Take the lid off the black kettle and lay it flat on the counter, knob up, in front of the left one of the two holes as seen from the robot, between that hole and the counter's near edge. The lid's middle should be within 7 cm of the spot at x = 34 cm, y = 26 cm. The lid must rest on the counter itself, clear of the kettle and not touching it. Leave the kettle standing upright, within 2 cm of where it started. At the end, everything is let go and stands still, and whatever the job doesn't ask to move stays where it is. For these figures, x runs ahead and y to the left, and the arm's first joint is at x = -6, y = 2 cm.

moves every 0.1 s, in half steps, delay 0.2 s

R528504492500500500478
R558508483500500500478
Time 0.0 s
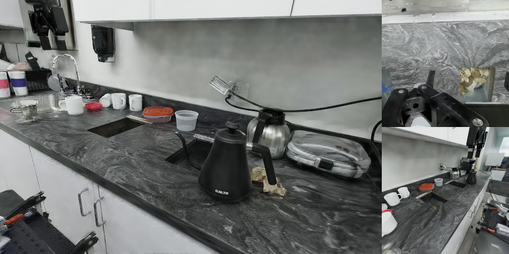C521 R402512399506600505417502555088e373448279

R558508483500500500481
R574510480500498500491
R583512477
R595514475500496500500
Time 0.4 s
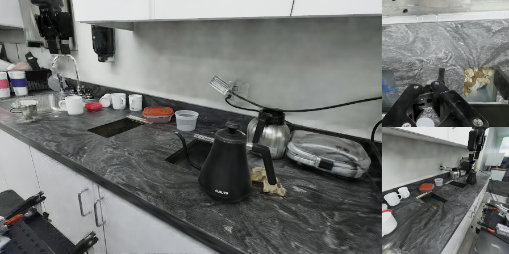C521 R407513398505600505417501556066e374448279

R578512481
R578514481
R582514481
R593514477
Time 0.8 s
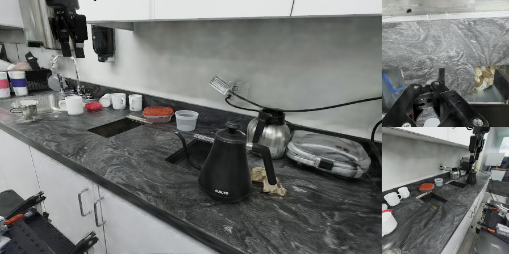C521 R419514394504600504417501556066e374448279

R578512481
R580514481500496500500
R585514480
R595514477
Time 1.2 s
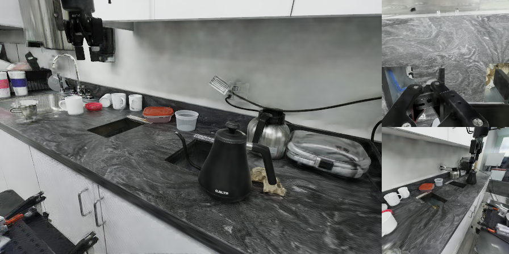C521 R430515391503600504417501556066e375447281

R578512483
R580510483498496498500
R584510484
R596508482
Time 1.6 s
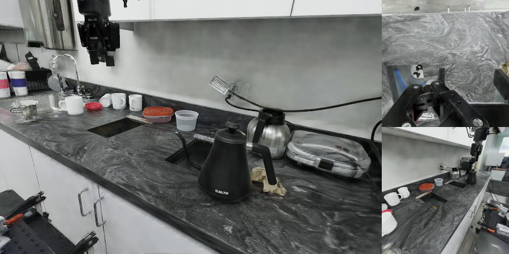C521 R441518388503600504417500555066e377446283

R582504485500496500500
R586504484
R590506485
R601506480498496500500
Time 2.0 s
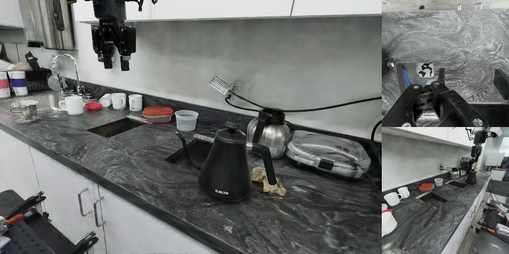C521 R452520385503600503416500555066e379444286

R584506486
R586506484
R592506485
R601506480
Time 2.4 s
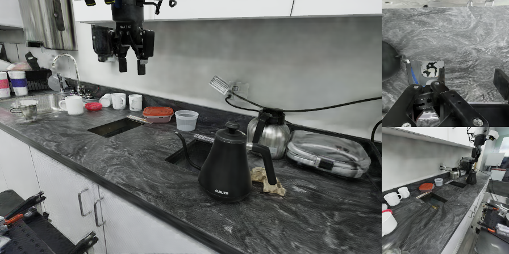C521 R463521381501600503416500554066e383443290

R586504484
R588506482496496497500
R592506483496496497500
R603508481496494499500
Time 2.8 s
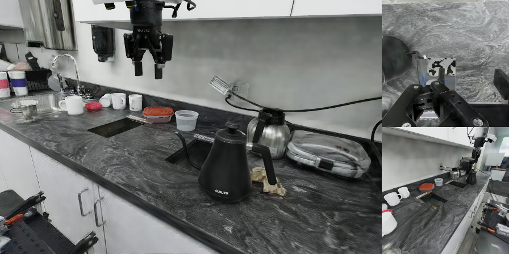C521 R474523378501600503416499554066e387441294

R586506484
R590508483
R594508483
R603508481
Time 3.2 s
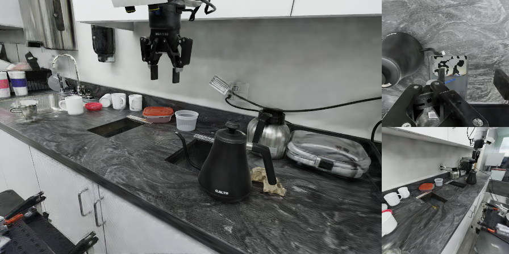C521 R486524375501600502415500553066e392440300

R586506484
R590506485
R592508485
R600508484500496500500
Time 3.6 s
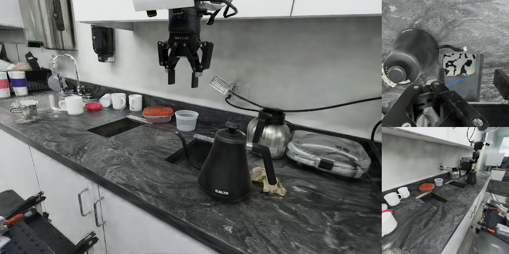C521 R497526372501600501415501553066e398440305

R583506488
R585508490
R581506491
R577504491
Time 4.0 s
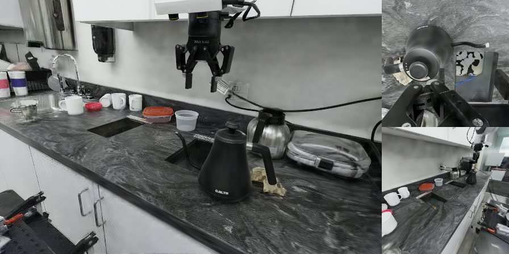C521 R509527368501600500415501552066e404440311

R572504492502498502500
R562504492
R545502497
R535500498
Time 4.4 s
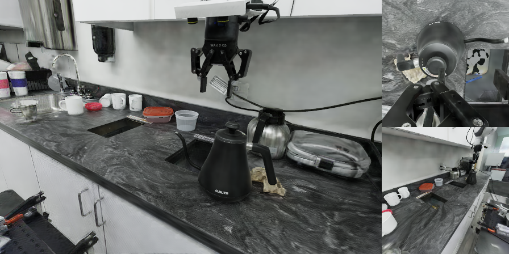C521 R518529366501600500415501552066e409441316

R529498499
R527496496
R527496494
R525496494
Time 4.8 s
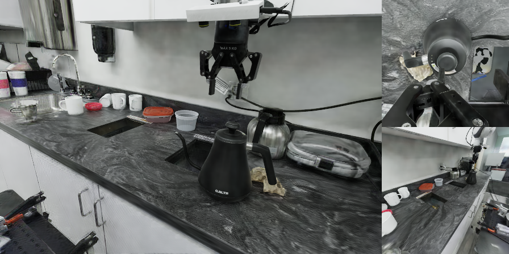C521 R523530366501600500414501552066e413443319

R525498494
R521498495
R515496496
R509496497
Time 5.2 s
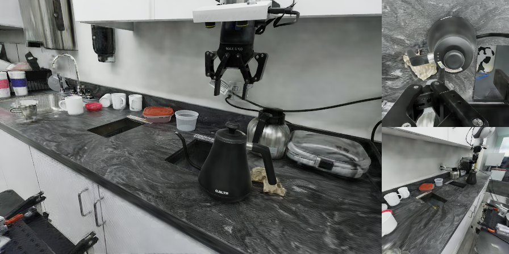C521 R526530365501600500414501552066e415443321

R504494499
R502494498
R502494498
R503496496
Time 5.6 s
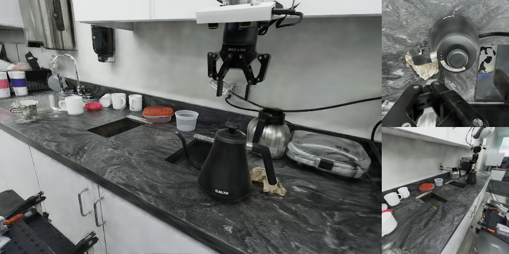C521 R527530365501600500414501552066e416444322

R500498498
hold
hold
hold
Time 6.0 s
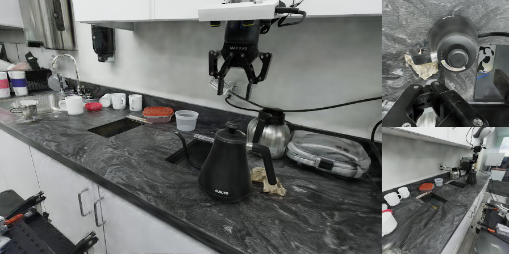C521 R528529365500600500414500551066e416444322

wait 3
R505522497
R509544493
R512566492
R513576492
R515574494
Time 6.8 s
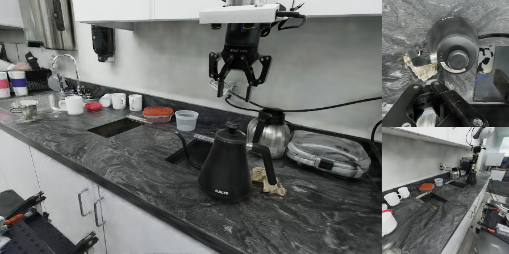C521 R528532364499600500414499551066e417444323

R513562496
R511544498
R508534499501500494500
R506528501503500494500
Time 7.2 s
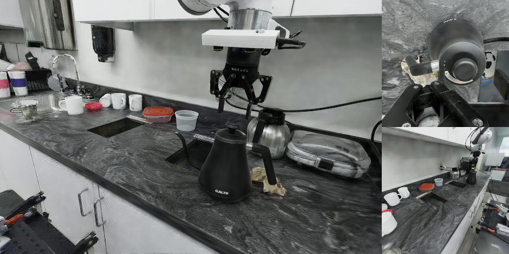C521 R529541363497600499414498551066e420446326

R506526501503500494500
R504528501503500494500
R504528501503500494500
R504524501503500494500
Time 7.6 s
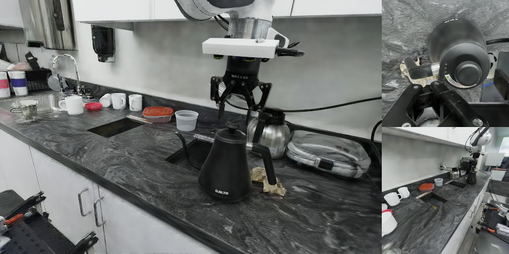C521 R529545363497600499414498551066e421447327

R504522501503500492500
R504520501503500492500
R504516501503498494500
R502512500503498494500
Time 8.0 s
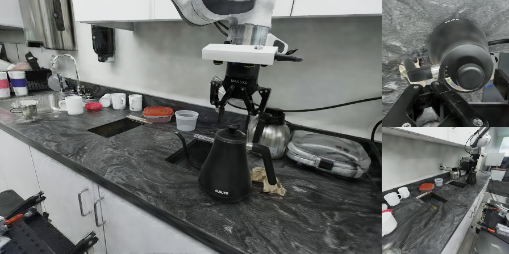C521 R530547363497600498414499551066e422447327

R504510501503500494460
R504508501503500494460
R504508501503500494460
R504508501503500494460
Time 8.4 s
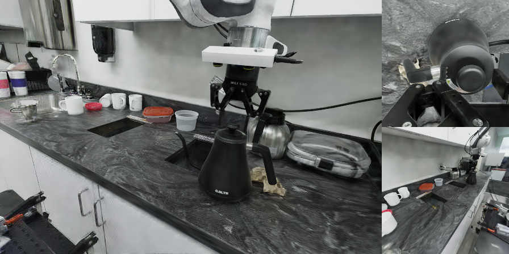C521 R529548363497600498414499551057e422447327

R502508500503500494460
R498506500503500496462
R496506499502500498462
R496506499500500498463
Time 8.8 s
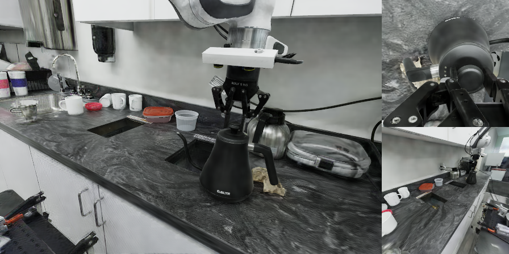C521 R530548363499600499414500551038e422447327

R496506499
R496506499
R496506499
R496506499
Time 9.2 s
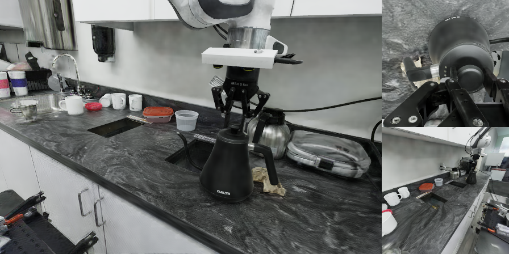C521 R530548363500600500414500551038e421447327

R496506499
R496506499
R496506499
R496506499
R496506499
R496506499
R496506499
R496506499
R496484499
R496462499
R476430508
R457400517
R429408527
R407428533
R393456535
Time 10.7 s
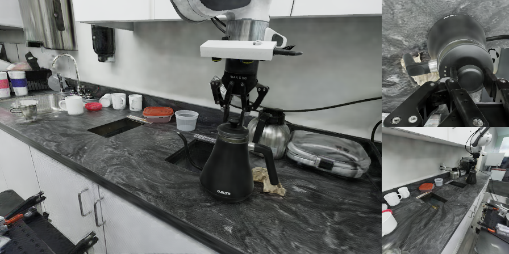C521 R529543365501600501414500550038e419445325

R409478521495502503490
R408488519495502503490
R408490517495504503490
R401490522494504501490
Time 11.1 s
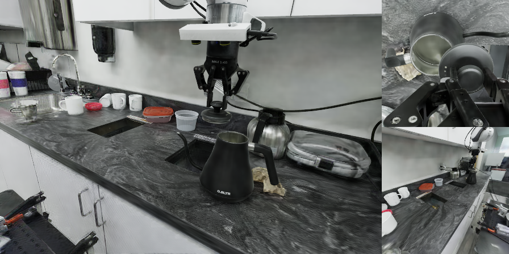C521 R518537372501600502413499550038e412442319

R420488517494504499490
R417488521
R417490523
R409492525
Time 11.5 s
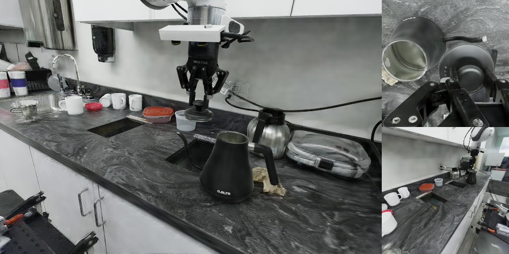C521 R506538376499600501413498550038e407441316

R428490520
R428492520
R425494522
R416496527
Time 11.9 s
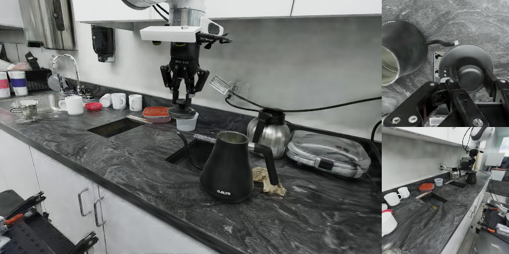C521 R495539381498600500413498550038e402440312

R432494521499502496490
R429494523499502494490
R427496522499504494490
R418500527499504494490
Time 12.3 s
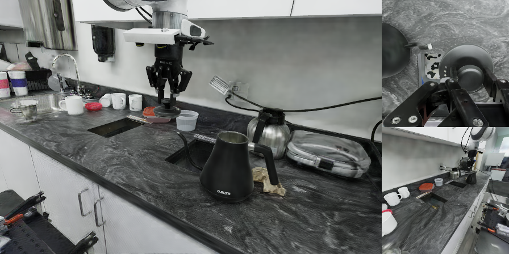C521 R485540385498600500413498550037e399440310

R434496521499504496490
R431498523499504496490
R429498525499504496490
R418502531499504496490
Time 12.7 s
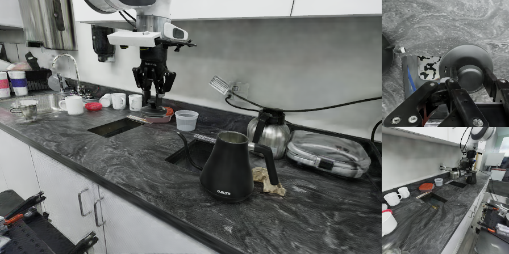C521 R473542390498600500413498550037e395440307

R433498523
R429500527
R426500528
R417504533
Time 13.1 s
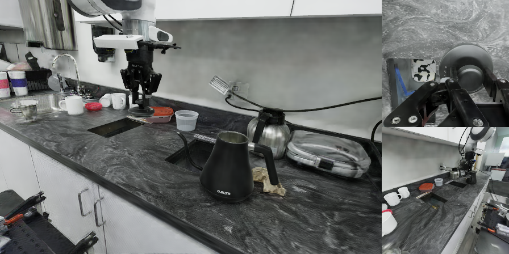C521 R463544394499600499413499549037e393440305

R433500527
R428500529
R426502530
R415506534
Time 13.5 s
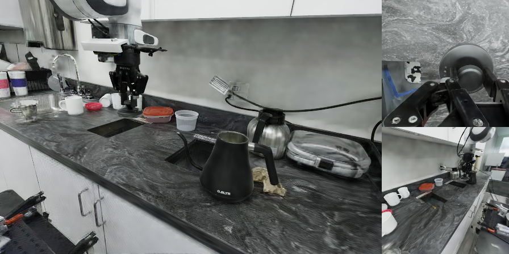C521 R454547398499600499413500549037e392440305

R431502527
R428504529
R426504530
R417508535
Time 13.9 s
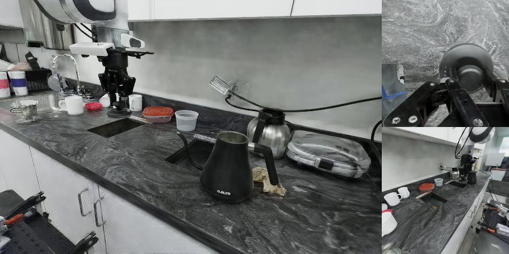C521 R442549403499600499413500549037e391440305

R432504529
R432508531
R430514533
R418520539
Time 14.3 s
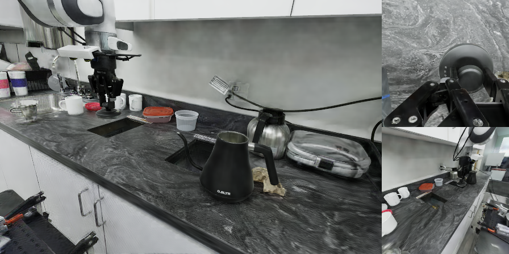C521 R432552407500600500413500549037e390440306

R434516533
R431520535
R429522537
R420528541
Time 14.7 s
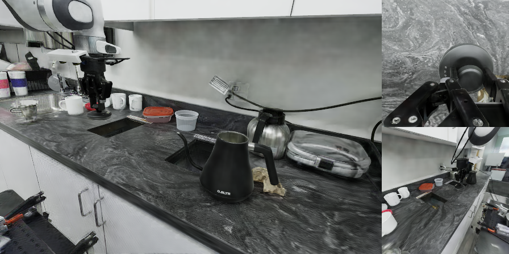C521 R423555411500600500413500549037e389440307

R436520534
R434526533
R433530537
R422536542
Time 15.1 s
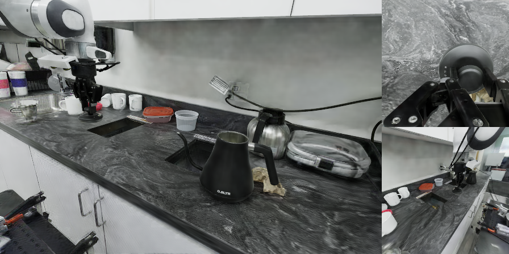C521 R412559415500600500413500549037e390440312

R435528536
R437536536
R441544539
R438552540
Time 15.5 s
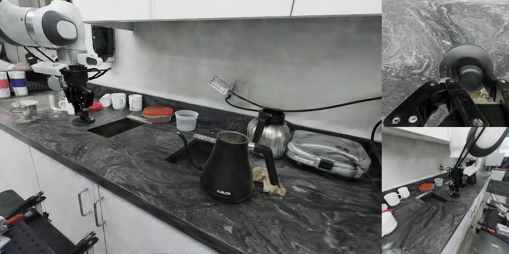C521 R403565419500600500413500549037e390440317

R449542536
R462544530
R477542527
R484542524
